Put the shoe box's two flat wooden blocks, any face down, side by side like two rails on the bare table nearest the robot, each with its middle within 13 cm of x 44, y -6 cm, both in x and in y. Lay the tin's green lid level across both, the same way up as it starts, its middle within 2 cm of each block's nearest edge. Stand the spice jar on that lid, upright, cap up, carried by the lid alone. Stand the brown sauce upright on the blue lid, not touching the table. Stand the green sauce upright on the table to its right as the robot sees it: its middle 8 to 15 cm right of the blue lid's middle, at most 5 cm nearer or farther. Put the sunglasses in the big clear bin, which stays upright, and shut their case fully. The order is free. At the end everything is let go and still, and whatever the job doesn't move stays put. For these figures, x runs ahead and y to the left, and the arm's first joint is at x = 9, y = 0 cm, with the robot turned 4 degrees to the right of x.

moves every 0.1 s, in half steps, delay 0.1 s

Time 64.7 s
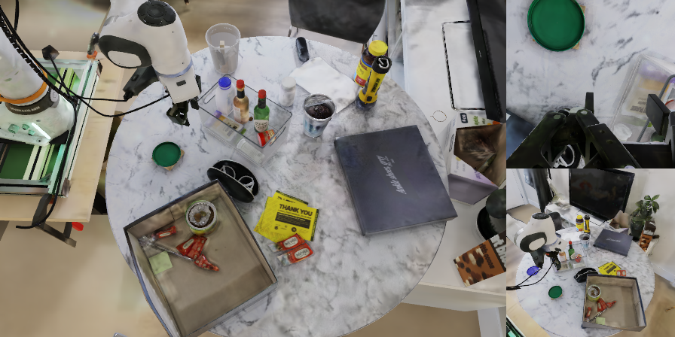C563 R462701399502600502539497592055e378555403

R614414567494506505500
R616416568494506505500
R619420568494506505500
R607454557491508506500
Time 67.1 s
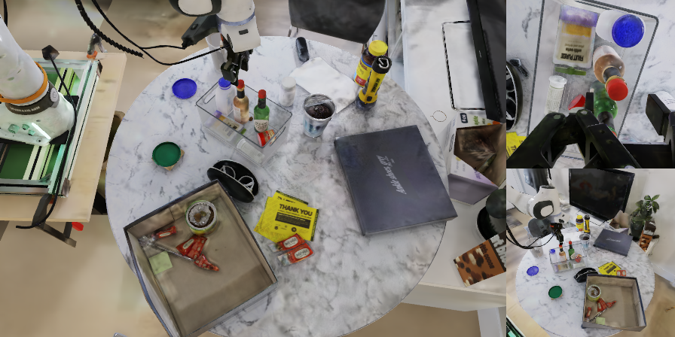C563 R493691419500600500545500589055e392562416

hold
R499496502
R497496500
R497496500
R497496500
R497496500
R496496502
R496496502
R496496502
R497496500
R496498499
R496498499
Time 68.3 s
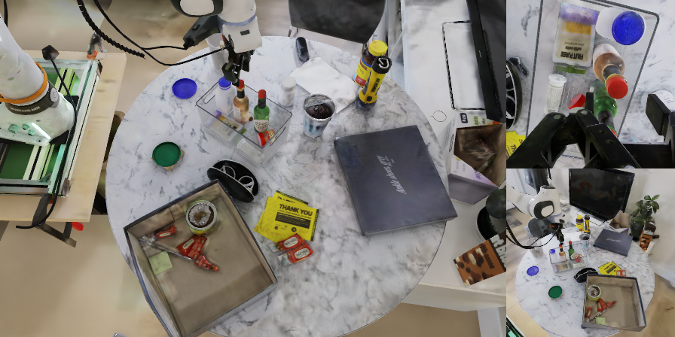C563 R494691420500600500544500590055e392562416

R496500499
R496500499
R496502499
R496502499
R494516501
R493532503
R495546504
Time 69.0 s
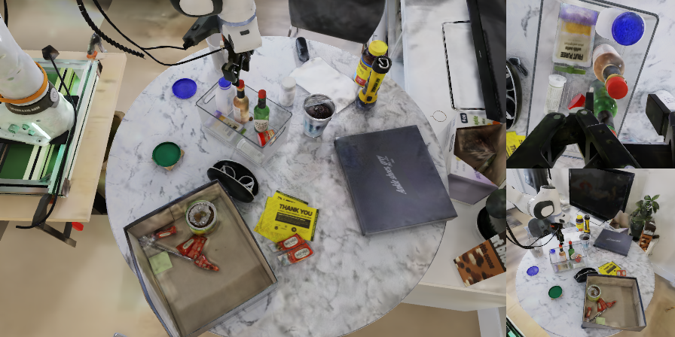C563 R493692420500600501544499590055e393563416

R503556502
R510560500
R514560498
R513556495
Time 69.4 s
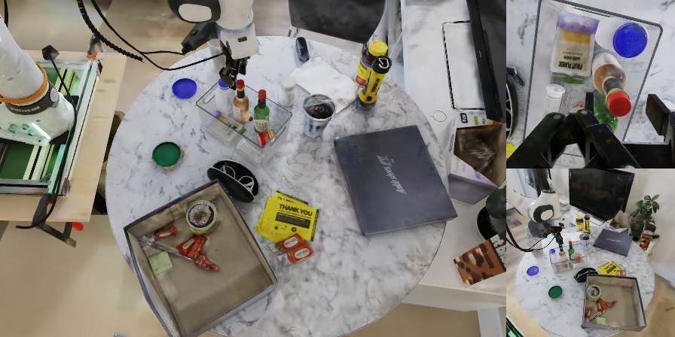C563 R491698421498600502545499590055e395564417

R513552495
R513538495
R513526495
R515516496
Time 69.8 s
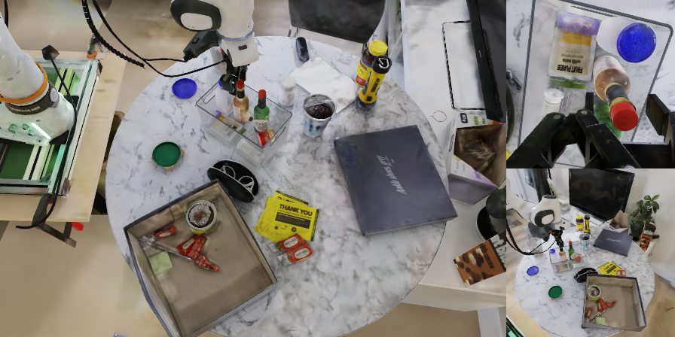C563 R491703420498600501545500590055e397566419

R515512496
R511510498498500496460
R508508499497500498460
R506506499498500499460
